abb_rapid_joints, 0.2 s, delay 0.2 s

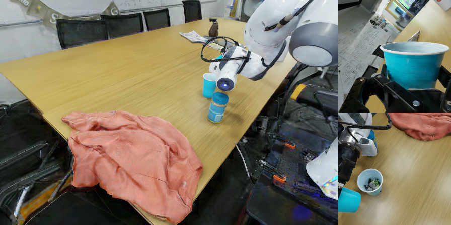R joints 48 50 -64 -126 -97 138 36, 561 -334 209, 31 -95 1, -59 -20 -78, 83. Camera 260 678 570, 44 -66 -61, -80 -59 6
MoveAbsJ [48.0,50.1,-64.4,-126.0,-96.6,137.6,35.9], vmax, fine, tool0;
g_MoveTo 83.3;

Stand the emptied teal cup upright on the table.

MoveAbsJ [45.9,51.4,-67.2,-129.6,-111.9,142.8,28.8], vmax, fine, tool0;
